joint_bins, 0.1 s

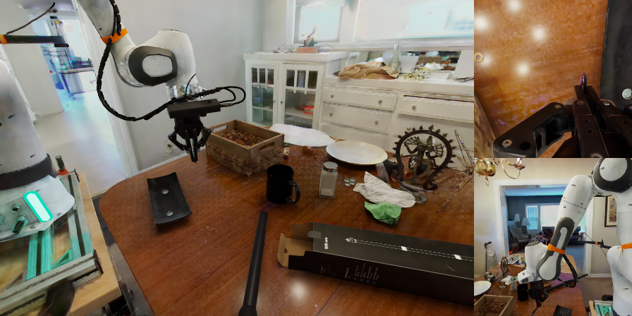R joints 10 2 -20 -155 -12 157 -76, 393 -78 134, -3 -10 -99, -97 24 1, 7. Camera 134 -689 454, 51 73 -46, 80 -59 -6

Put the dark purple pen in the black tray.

126 127 127 122 123 133 130 0
